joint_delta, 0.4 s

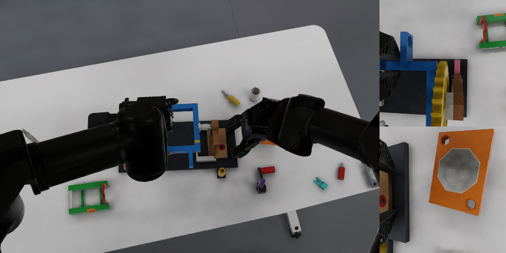R joints -90 -43 126 -76 129 -11 -37, 498 -208 17, 6 40 -91, -99 14 0, 56. L joints -97 11 -104 -89 -144 -66 54, 467 -1 153, 0 -1 -100, 99 -13 0, 14. Camera 149 -28 1099, 36 -7 -93, -18 -98 0

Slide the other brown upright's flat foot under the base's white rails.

R500510498497494490506499 L500500500500500500500486
